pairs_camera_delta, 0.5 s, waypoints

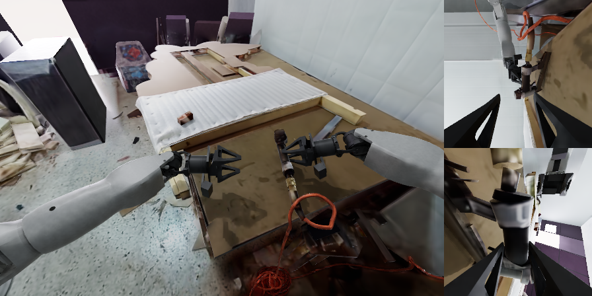R 231 24 604, -89 21 41, -43 -67 -60, 43. L 47 52 528, 100 0 -1, 0 71 70, 59. Base. Camera 545, 0 -72 -70

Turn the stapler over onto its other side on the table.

R: position x=-18 y=-9 z=-9 rotation rx=+0.6 ry=-10.3 rz=+12.7 grip=-43 | L: position x=+43 y=-5 z=+25 rotation rx=+0.5 ry=-0.3 rz=+0.0 grip=+1 | base forward=+0 left=+0 turn_left=-0.1
